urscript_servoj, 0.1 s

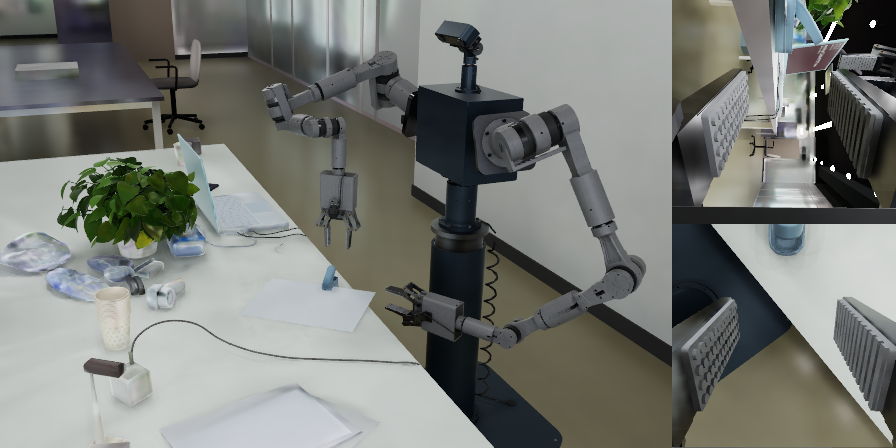R joints -16 87 28 -93 72 99 43, 299 -57 112, 1 -1 -100, 78 -62 1, 50. L joints 106 89 -45 -77 3 -42 -94, 218 129 13, 53 -85 2, 2 4 100, 42. Camera 940 1676 840, -32 -88 -34, -94 34 0
servoj([-0.2724, 1.5172, 0.4966, -1.6276, 1.2549, 1.7304, 0.7584]) # right
rq_move(97) # right
servoj([1.8478, 1.5505, -0.7801, -1.3521, 0.0467, -0.7339, -1.6483]) # left
rq_move(122) # left

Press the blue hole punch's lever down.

servoj([-0.2686, 1.4822, 0.5068, -1.7126, 1.2853, 1.7555, 0.8104]) # right
rq_move(1) # right
servoj([1.8484, 1.5502, -0.7801, -1.3483, 0.0460, -0.7316, -1.6486]) # left
rq_move(115) # left
